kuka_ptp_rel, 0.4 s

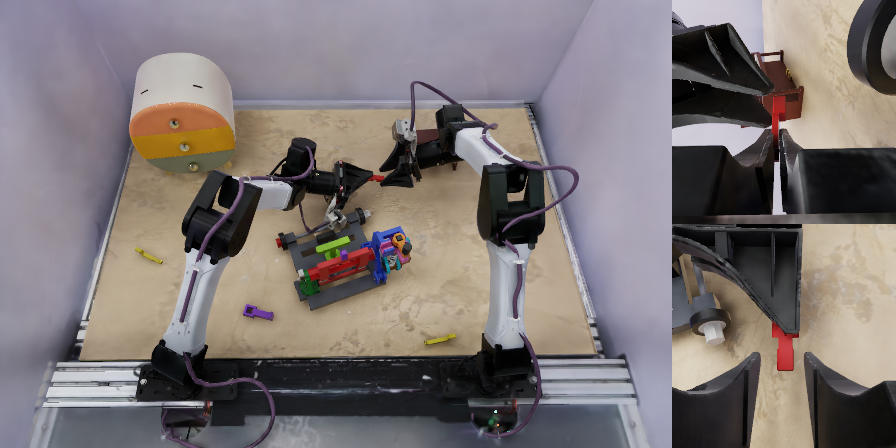R joints 6 135 106 -46 -69 -75, 468 -113 81, 0 94 -35, 100 0 0, 36. L joints -26 138 87 23 62 113, 467 -73 69, -1 -97 -23, -5 23 -97, 4. Camera -162 13 966, 49 -1 -87, -1 -100 0

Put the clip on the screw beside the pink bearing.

R: PTP_REL {A1 -0.46, A2 1.83, A3 1.95, A4 -1.31, A5 -1.73, A6 -0.16}
R: GRIP(36.0)
L: PTP_REL {A1 0.04, A2 -0.11, A3 0.13, A4 -0.25, A5 0.03, A6 0.02}
L: GRIP(0.0)
